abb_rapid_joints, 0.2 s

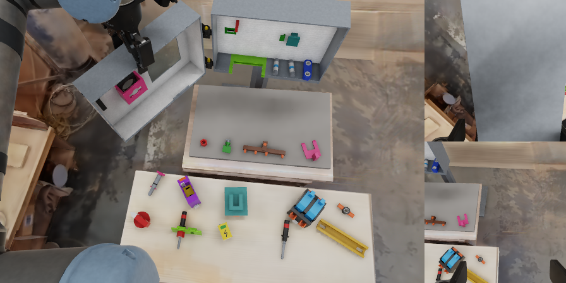R joints -73 -53 -112 -78 82 15, 368 -396 1329, 48 0 -88, 0 -100 1, 88. L joints -84 -114 -62 -100 98 50, 642 300 1213, -13 12 -99, -71 -71 1, 87. Camera 247 80 1769, 35 5 -94, 5 -100 -3
T_ROB_R: MoveAbsJ [-72.5,-52.6,-112.3,-77.7,81.5,14.9], vmax, fine, tool0;
T_ROB_R: g_MoveTo 87.6;
T_ROB_L: MoveAbsJ [-84.1,-114.1,-62.1,-100.1,97.6,50.4], vmax, fine, tool0;
T_ROB_L: g_MoveTo 87.4;

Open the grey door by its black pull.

T_ROB_L: MoveAbsJ [-83.0,-118.7,-55.7,-99.7,99.5,64.2], vmax, fine, tool0;
T_ROB_L: g_MoveTo 87.3;
